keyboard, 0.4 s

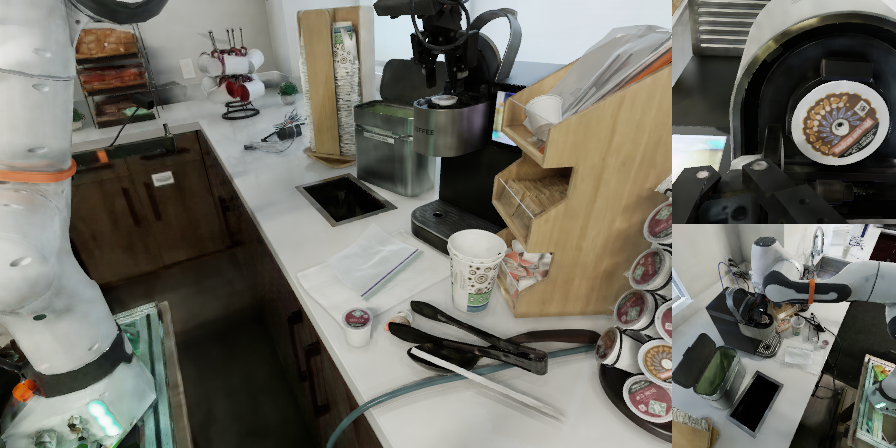R 196 157 776, 13 99 8, -54 0 84, 65. Camera 479, -4 49 87, 100 8 0

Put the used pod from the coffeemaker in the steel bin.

> d2 f13 w1 x3
